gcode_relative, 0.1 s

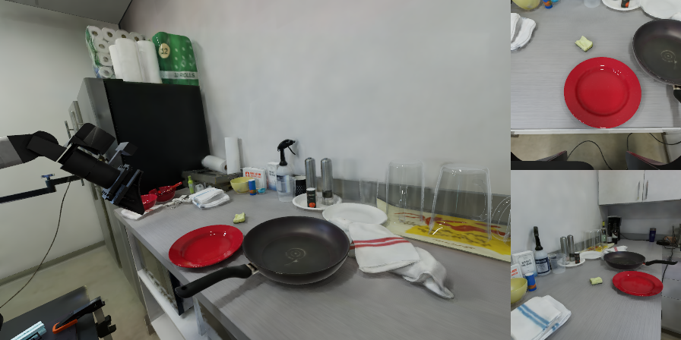R 339 -3 217, 72 0 -70, 0 -100 0, 73. Camera 216 -648 406, 66 72 -21, 71 -69 -11

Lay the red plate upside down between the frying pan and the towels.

G91 G1 X4.9 Y5.6 Z-5.4 A-2.7 B-0.5 C0.8 S69.0
